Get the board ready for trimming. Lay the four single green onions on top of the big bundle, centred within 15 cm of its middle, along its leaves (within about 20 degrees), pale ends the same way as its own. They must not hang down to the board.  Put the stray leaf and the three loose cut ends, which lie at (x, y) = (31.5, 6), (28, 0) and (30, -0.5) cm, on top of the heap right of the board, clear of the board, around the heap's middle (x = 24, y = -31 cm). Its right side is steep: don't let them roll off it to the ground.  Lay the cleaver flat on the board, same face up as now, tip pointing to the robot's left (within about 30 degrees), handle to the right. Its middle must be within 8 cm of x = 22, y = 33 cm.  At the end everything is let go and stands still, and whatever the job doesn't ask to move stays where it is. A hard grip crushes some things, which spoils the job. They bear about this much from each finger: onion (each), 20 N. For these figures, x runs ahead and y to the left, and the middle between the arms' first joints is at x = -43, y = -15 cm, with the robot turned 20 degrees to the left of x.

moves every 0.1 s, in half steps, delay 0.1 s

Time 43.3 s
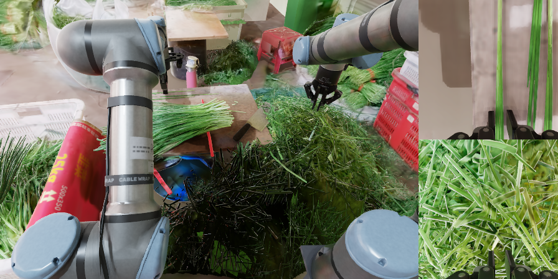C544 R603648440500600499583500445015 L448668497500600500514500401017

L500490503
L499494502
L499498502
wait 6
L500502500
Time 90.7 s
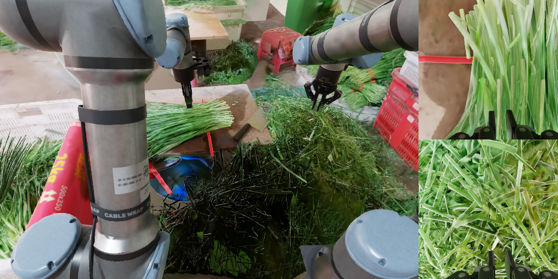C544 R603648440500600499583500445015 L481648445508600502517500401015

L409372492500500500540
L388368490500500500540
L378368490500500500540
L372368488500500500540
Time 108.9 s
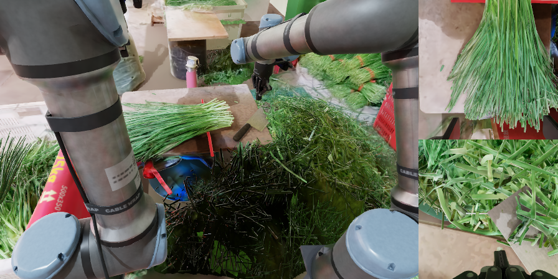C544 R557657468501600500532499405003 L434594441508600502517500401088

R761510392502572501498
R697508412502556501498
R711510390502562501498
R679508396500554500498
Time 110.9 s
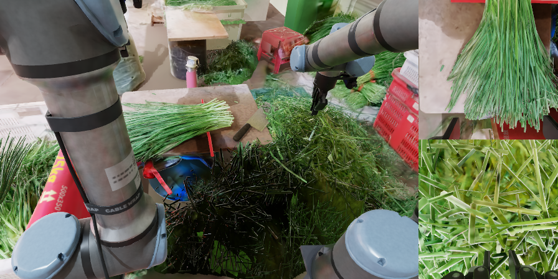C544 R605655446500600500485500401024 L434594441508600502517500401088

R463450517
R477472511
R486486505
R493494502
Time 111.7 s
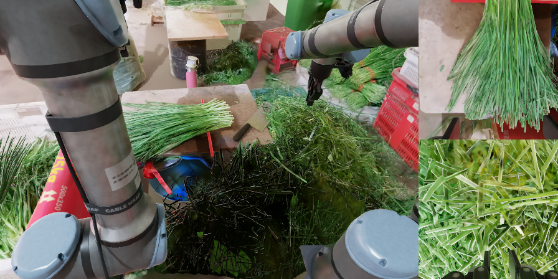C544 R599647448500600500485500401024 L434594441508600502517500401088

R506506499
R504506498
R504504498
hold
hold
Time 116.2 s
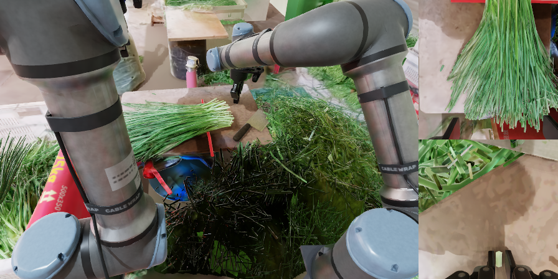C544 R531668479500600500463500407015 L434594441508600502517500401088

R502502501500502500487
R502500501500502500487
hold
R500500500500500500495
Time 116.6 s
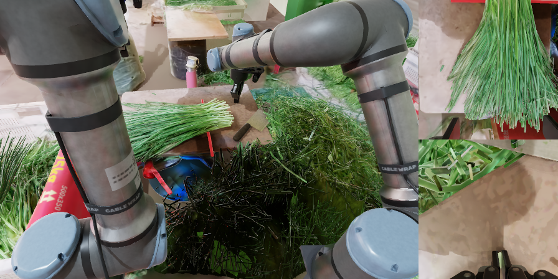C544 R532668479500600500462500407005 L434594441508600502517500401088

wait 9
R500484500
R500468500
R529434481
R556400464
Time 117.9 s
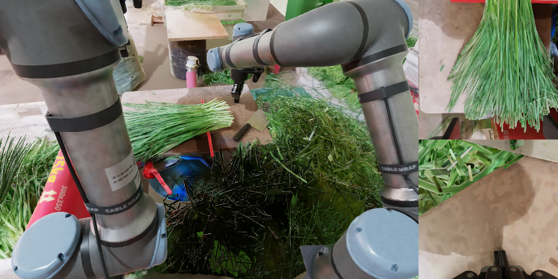C544 R532668479501600499462500407003 L434594441508600502517500401088

R555412466
R546434472
R527460483
R514478491
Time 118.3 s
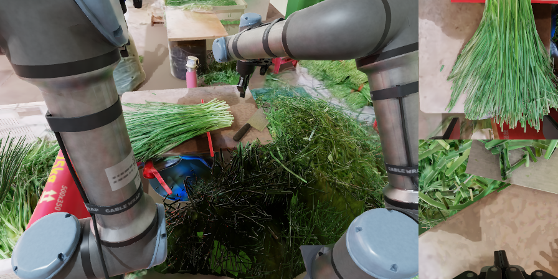C544 R537658475500600500463500407003 L434594441508600502517500401088

R508488496
R504492498
hold
hold
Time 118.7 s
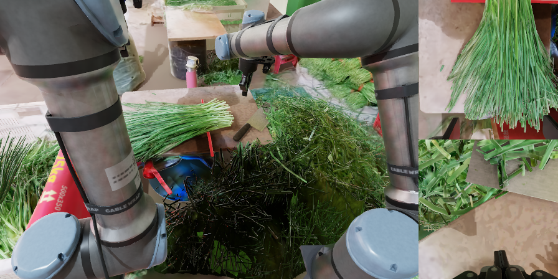C544 R539656474500600500462500407003 L434594441508600502517500401088

R496502502
R496504502
R496504502
R496504502
R497504500
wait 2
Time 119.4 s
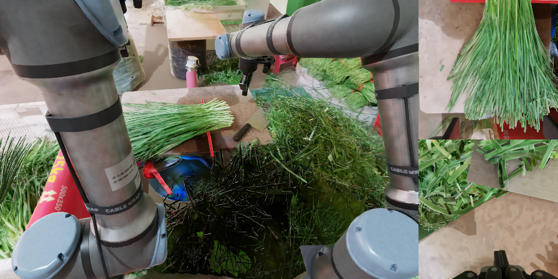C544 R539656475500600500462500407003 L434594441508600502517500401088

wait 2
R512500497
R545500486500492500498
R593500469500484500498
R646498447500474500498
R694498420500464500498
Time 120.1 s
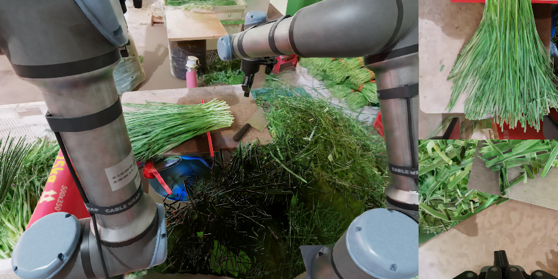C544 R543656473500600500465500406003 L434594441508600502517500401088

R727502392500456500498
R685502408500464500498
R695506388500460500498
R695508371500460500498
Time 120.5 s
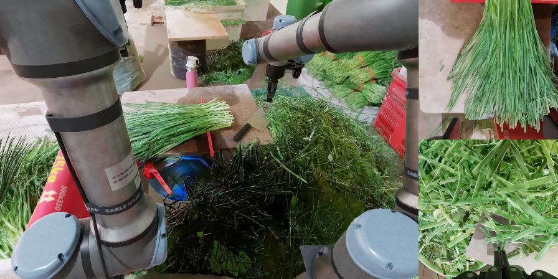C544 R566657463500600499480500402003 L434594441508600502517500401088

R699512352500456500498
R690512344502456501498
R663512354502462501498
R624510383502470501498
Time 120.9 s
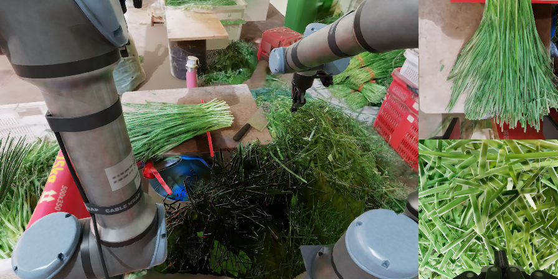C544 R589658447500600500497500400003 L434594441508600502517500401088

R579506419500480500498
R547504450500488500498
R525502473
R512500487
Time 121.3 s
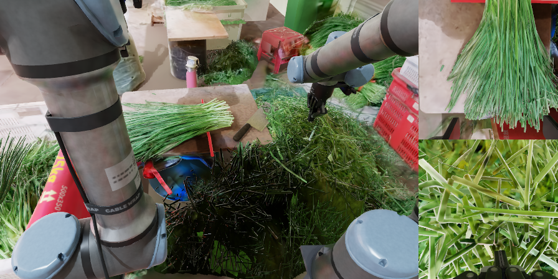C544 R601659436500600500507500400003 L434594441508600502517500401088

R508498493
R505498496
R504498498
hold
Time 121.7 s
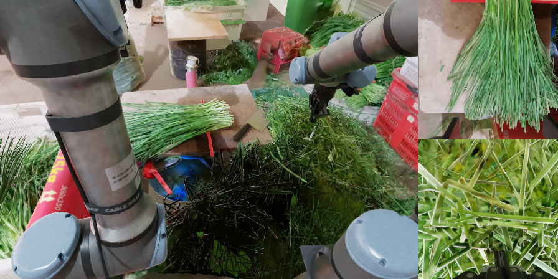C544 R602659435500600500508500400003 L434594441508600502517500401088

hold
R499500502500500500536
R499500502500500500536
R499480502500500500536
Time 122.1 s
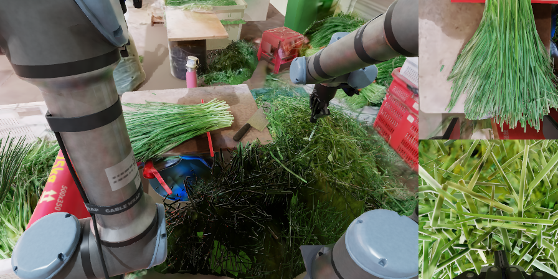C544 R602659434500600500508500400003 L434594441508600502517500401088

R499460502500500500536
R473436503500500500525
R449418505500500500510
R450432503
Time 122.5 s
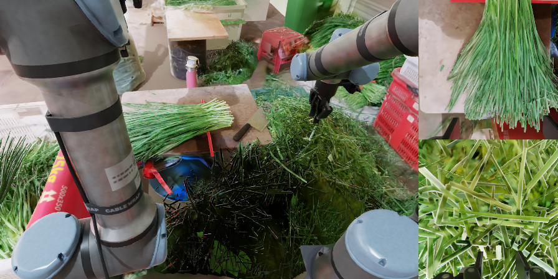C544 R602655435500600500508500400039 L434594441508600502517500401088

R459450502
R474470501
R486484499
R492492501
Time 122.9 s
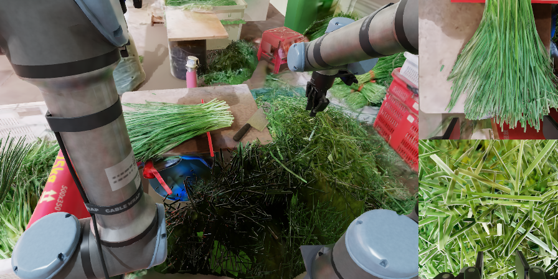C544 R597649435500600500508500400038 L434594441508600502517500401088

R494496501
R499500502
hold
hold
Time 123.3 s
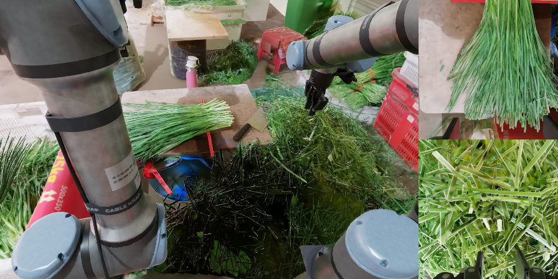C544 R596648435500600500508500400038 L434594441508600502517500401088

R503504500
R503504500
R503504500
R503504500
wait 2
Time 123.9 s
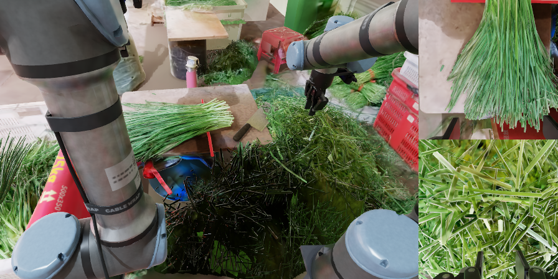C544 R596648435500600500508500400038 L434594441508600502517500401088

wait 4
R474502505500490500500
R408514514500460500500
R316530520500422500500
R228546518500382500500
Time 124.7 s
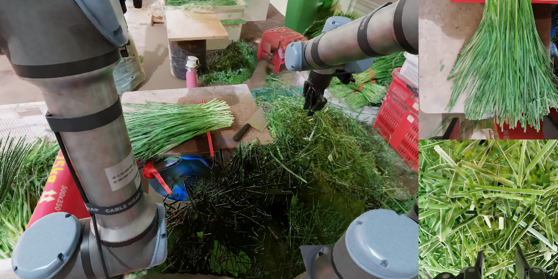C544 R592649435500600500514500401038 L434594441508600502517500401088

R262540513500398500500
R228546495500384500500
R300534491500416500500
R289534479500410500500
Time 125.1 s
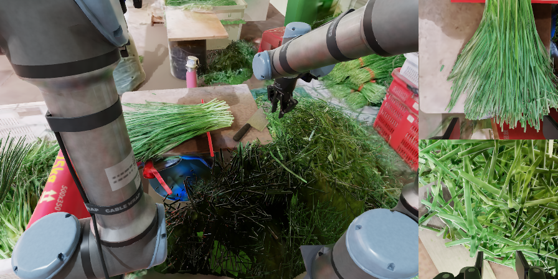C544 R563654437500600500555499416038 L434594441508600502517500401088

R322530475500424500500
R367522478500444500500
R412514485502462501500
R452506492502480501500
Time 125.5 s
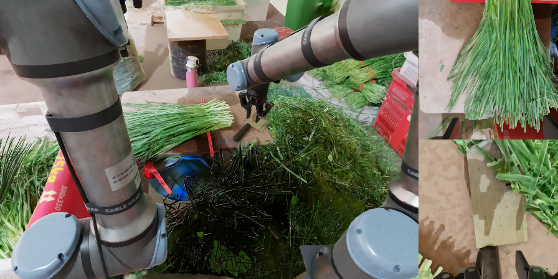C544 R542658435501600500578499438038 L434594441508600502517500401088

R475502497502490501500
R487502498
R493502500
R496500499
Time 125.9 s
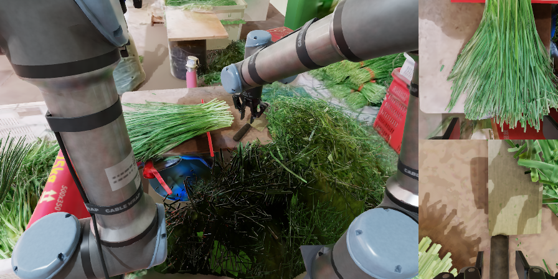C544 R538658434500600500582500443038 L434594441508600502517500401088

hold
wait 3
R504512498
R507522498500504500500
R508532496
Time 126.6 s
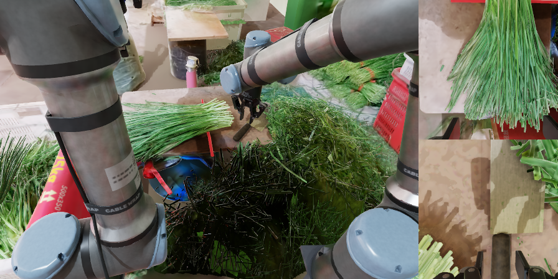C544 R537659434500600500582500443038 L434594441508600502517500401088

R508540496
R507542498
R504542498
R503534500
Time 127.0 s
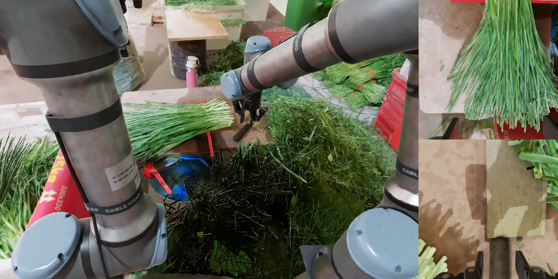C544 R538663433500600500582500442038 L434594441508600502517500401088

R503530500
R502528501
R502522501
R502516501
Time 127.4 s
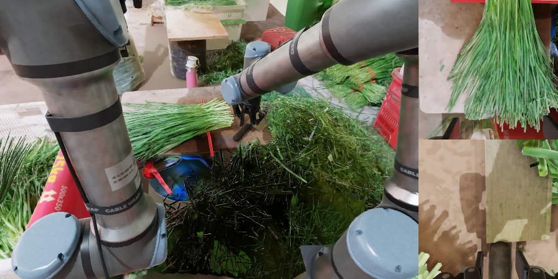C544 R538666433500600500582500442038 L434594441508600502517500401088

R502510501
R503506500
R503504500
R503502500500500500462
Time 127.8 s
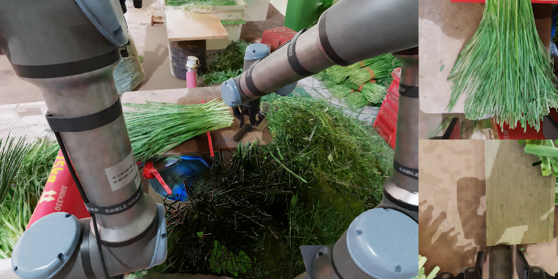C544 R538668433500600500581500442038 L434594441508600502517500401088

R500502500500500500462
R500500500500500500462
hold
R500500500500500500473
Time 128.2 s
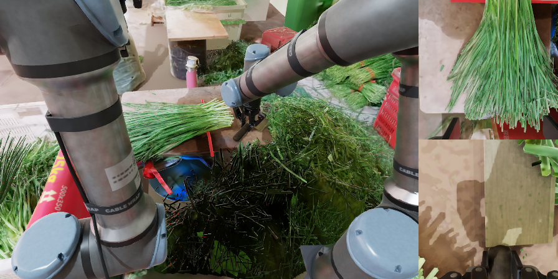C544 R538668433500600500581500442026 L434594441508600502517500401088

R500500500498500499475
R500490500498500499475
R500480500498500499475
R500458500
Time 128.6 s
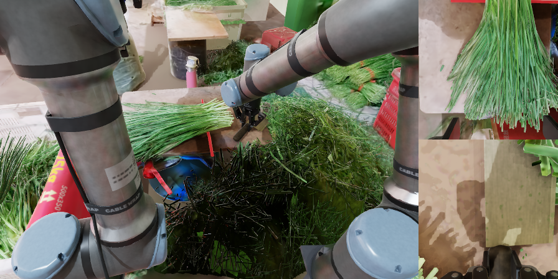C544 R538668433500600500581500442025 L434594441508600502517500401088

R499438502
R498444503
R498456503
R499472502
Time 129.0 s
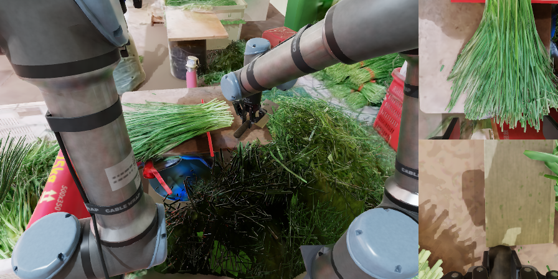C544 R538663433501600499581499442025 L434594441508600502517500401088

R499484502
R499490502
R499494502
R499494502
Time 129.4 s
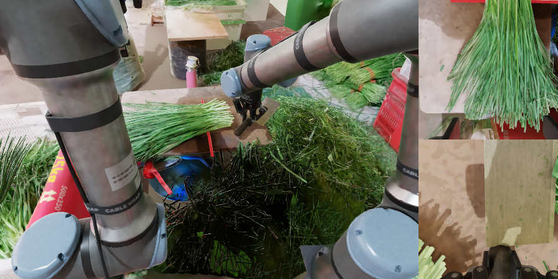C544 R538661433501600499581499442025 L434594441508600502517500401088

R499496502
hold
hold
hold
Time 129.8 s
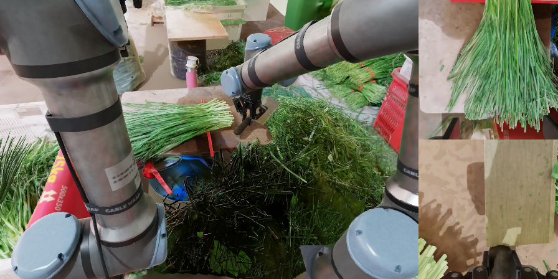C544 R538660433500600500581499442025 L434594441508600502517500401088

R499502502
R497502508500494500490
R494502515500486500490
R492502524500476500490
R488502533500464500490
R487502545500456500490
R484502553500446500490
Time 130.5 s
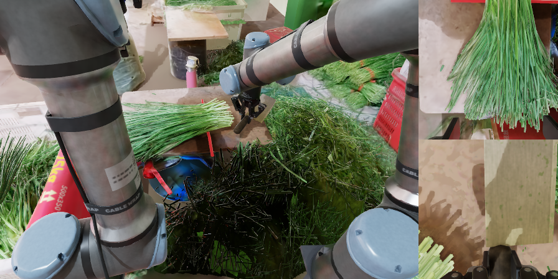C544 R537660436500600500586500449025 L434594441508600502517500401088

R482502561500438500490
R480502567500430500490
R478504573500424500490
R477504578498420499490
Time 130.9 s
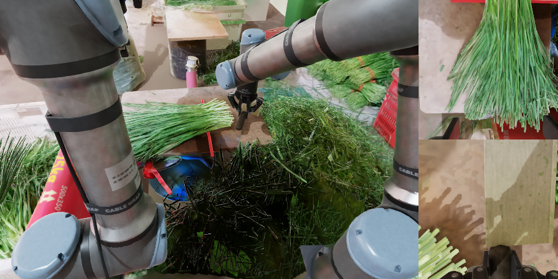C544 R534660443500600500596500472025 L434594441508600502517500401088

R478506581498418499490
R479506582498416499490
R479508582500414500490
R481508580500414500490
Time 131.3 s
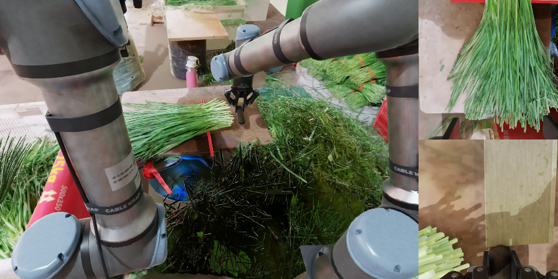C544 R531660453500600500600500506025 L434594441508600502517500401088

R482510579500414500490
R484510575500418500490
R485510571498422499490
R488510566498428499490
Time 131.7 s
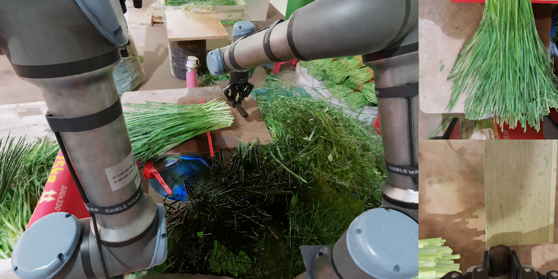C544 R529661462500600501592500540025 L434594441508600502517500401088

R492510558498434499490
R492510551498440499490
R495510544500450500490
R497510535500458500490
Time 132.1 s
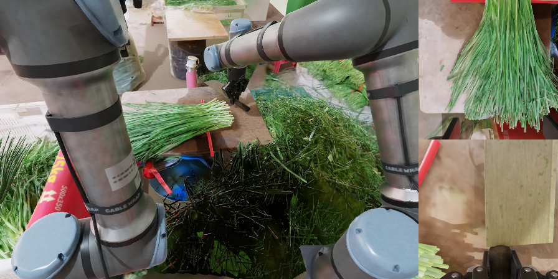C544 R527661469500600500577500564025 L434594441508600502517500401088

R497508525500470500490
R499506514500480500490
R501506508500490500490
R502504504
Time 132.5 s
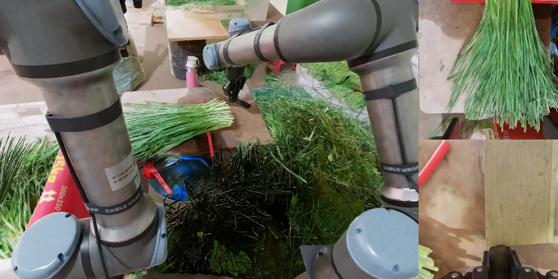C544 R527662473500600501567500574025 L434594441508600502517500401088

R502504501
R502504501
R502504501
hold
